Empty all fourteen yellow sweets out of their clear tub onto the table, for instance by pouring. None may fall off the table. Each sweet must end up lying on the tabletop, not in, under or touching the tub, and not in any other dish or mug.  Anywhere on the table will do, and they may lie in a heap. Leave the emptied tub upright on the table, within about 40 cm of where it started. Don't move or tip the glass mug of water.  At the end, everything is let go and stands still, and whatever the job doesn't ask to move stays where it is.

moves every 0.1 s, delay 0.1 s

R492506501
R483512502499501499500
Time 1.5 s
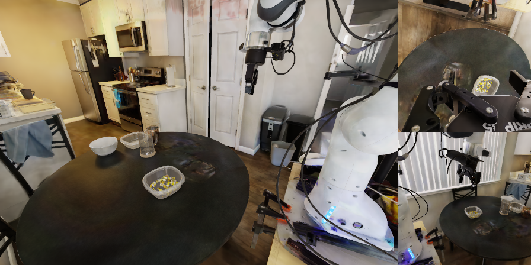C524 R550535417489597481459478411087e638462341

R463526505499502498500
R444538507498504497500
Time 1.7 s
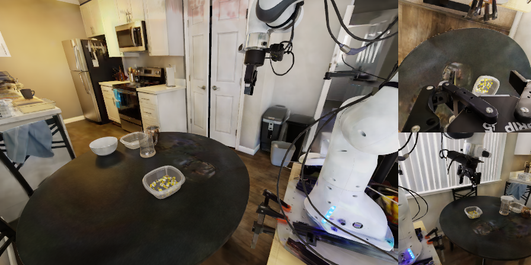C524 R548537417489598481459478411087e636461343

R431547508497505496493
R426553509496505495493
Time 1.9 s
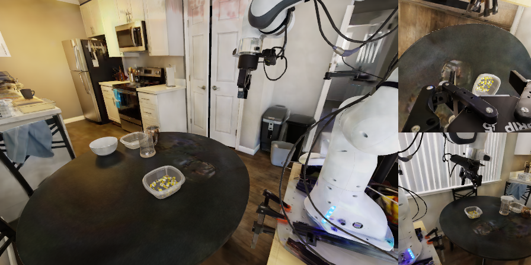C524 R541542417489598481458478412086e632459345

R425553512496506494489
R424552514496506494494
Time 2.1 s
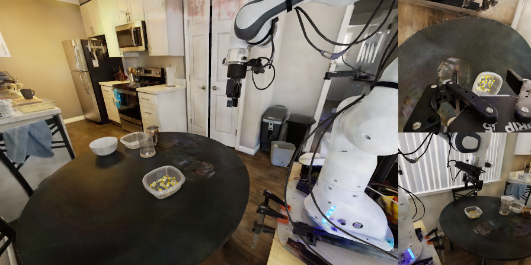C524 R531550417491597479456477413079e623457351

R424552515496506494488
R424553515496507494492
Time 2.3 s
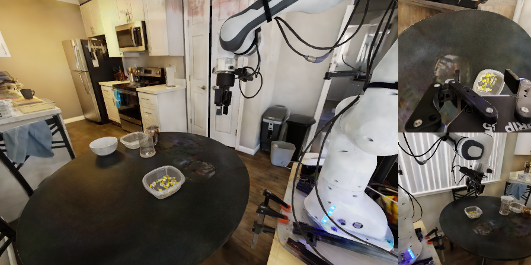C524 R519560418494597477453477415072e609457358

R425555514496507493487
R426556513496507493492
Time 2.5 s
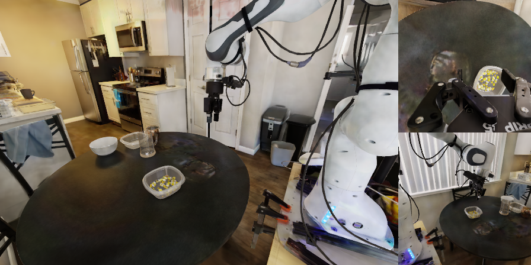C524 R509568419496597476450477416064e597458363

R427559512495508493488
R428561511495508493494
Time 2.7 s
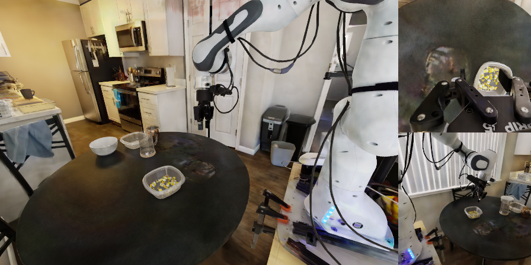C524 R502574419499597474448477418058e588461367

R431565510495509493495
R433567508495509492500
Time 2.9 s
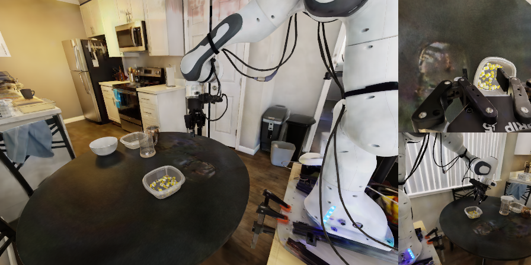C524 R491586420502596471443477421052e574468372

R441567505494510492500
R449566502494510492500
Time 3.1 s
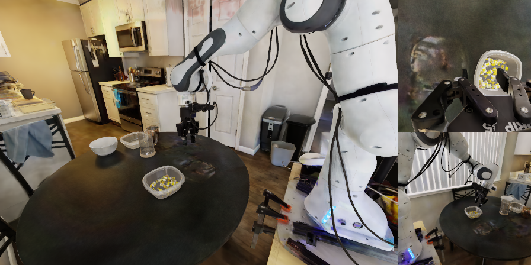C524 R483596420504595469439478424052e564475376

R462557499493509492500
R473548497493509492500
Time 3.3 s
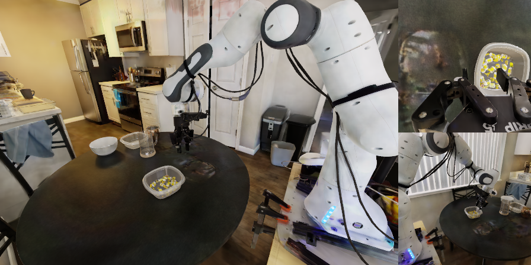C524 R479604420506594468436479426052e558481378

R481531497495507494500
R487518498496506496500
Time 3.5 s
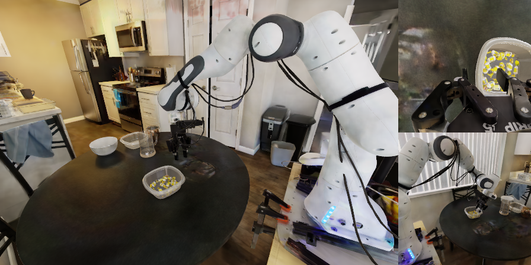C524 R476614419510593465432480429052e552489381

R490505499497504498500
R493497498497503499500
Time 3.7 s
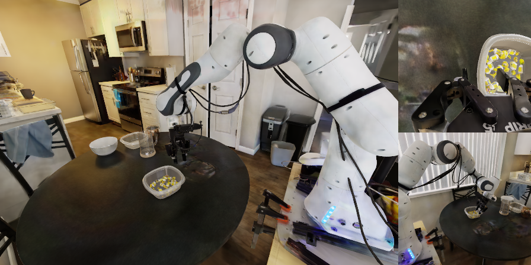C524 R475617419510593464431481430052e550491381

R494493498497503500500
R495493498497503500500
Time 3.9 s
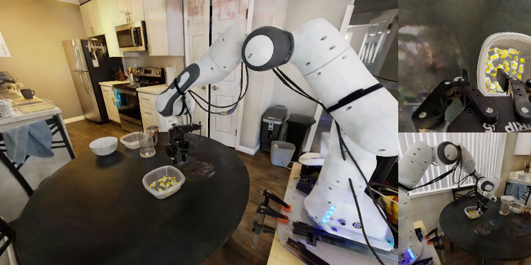C524 R475617419511593464431481430052e550492382

R496494498497503500500
R497495498498503500500
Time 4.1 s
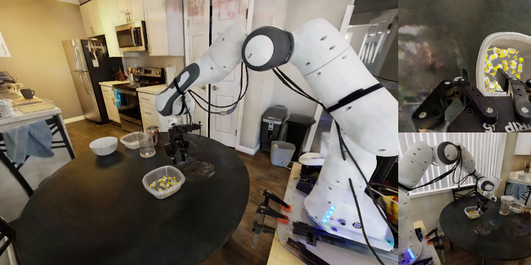C524 R474616419510592463431480431052e550492382

R497496499
R498498500
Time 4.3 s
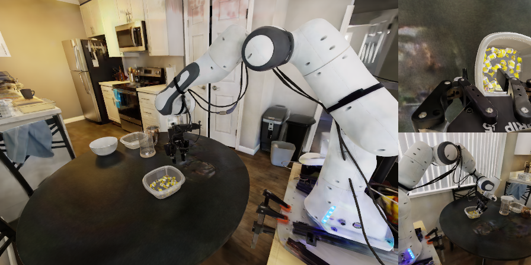C524 R474616419510592463430480432052e550492382

hold
hold
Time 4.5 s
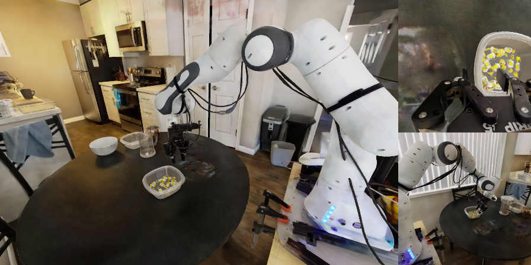C524 R474615419510592462429479432052e550492382

hold
hold
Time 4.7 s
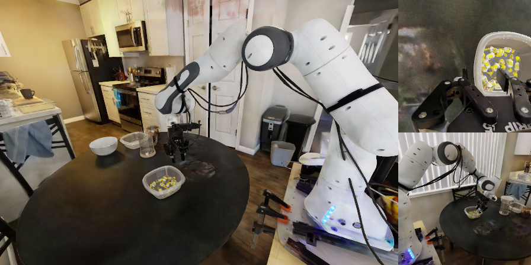C524 R474615419509592462429479432052e550492382

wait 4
R498510497500501500494
R496521494500503500494
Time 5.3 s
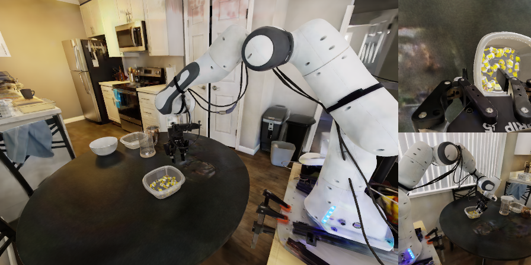C524 R474616419510592462429479433050e550493382

R496531491500504500495
R495539491501504500500
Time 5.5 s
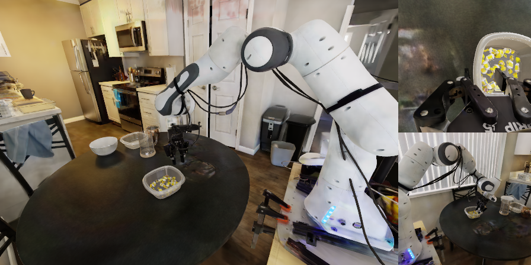C524 R473619417509591460428479434046e549494383

R497537493501503501500
R498532495
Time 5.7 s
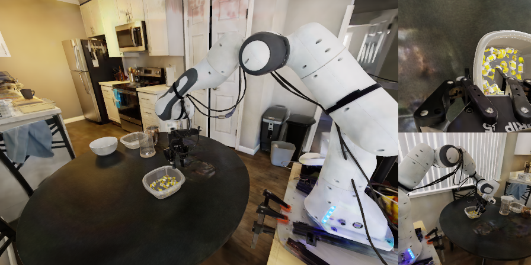C524 R473625415509591460427479435045e547496383

R498525497502501501460
R498519498502501501460
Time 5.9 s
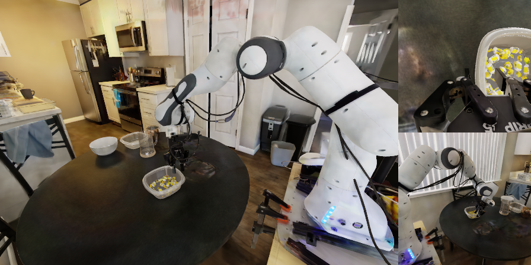C524 R473629414509591460426479436042e546499383

R498511500502500501460
R498506501502500501468
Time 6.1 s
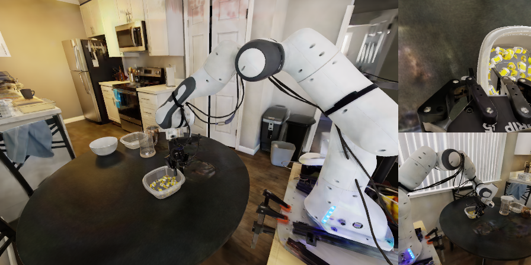C524 R473631414509591459426479436023e546500384

R498502502502500501477
R497501502502500502486
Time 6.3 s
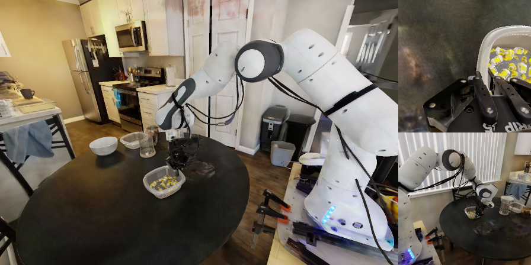C524 R473632414509591459426479436013e546500384

R498501502502500502487
R498501502502500502487
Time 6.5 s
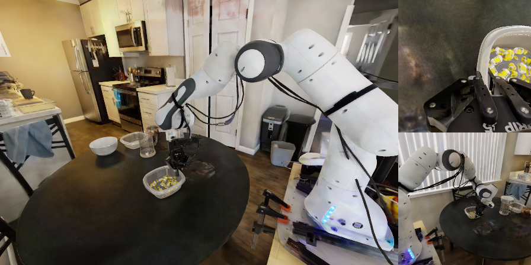C524 R473632414509591460426479436012e546500384

R499496502
R500490501
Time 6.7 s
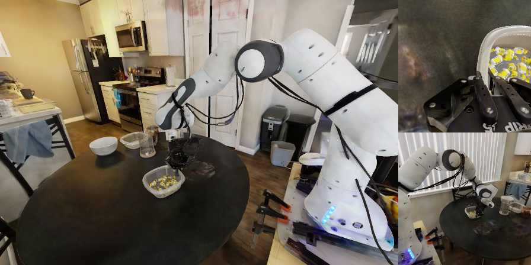C524 R473632414508591460426479437012e546500384

R500479500
R502468499
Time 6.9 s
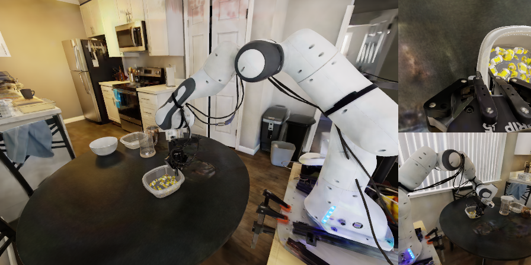C524 R472631415507592460426479436012e546499383

R503462498
R506460497
